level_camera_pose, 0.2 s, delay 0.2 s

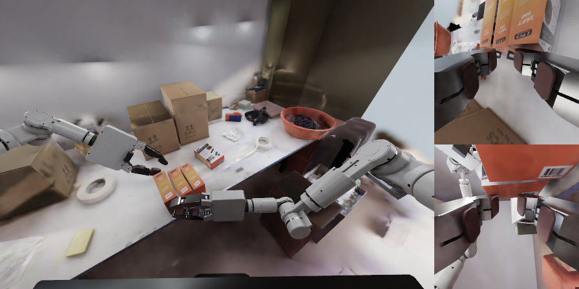R -187 560 303, -100 2 -2, 2 100 -8, 45. L -277 524 491, 74 67 11, -53 67 -53, 45. Base. Camera 639, -1 62 79, 100 2 0
R453640326400502498502600492045 L431631373574567511447567447045 B500500500

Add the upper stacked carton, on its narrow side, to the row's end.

R454643326400501498501600490045 L431634373574567511447567447044
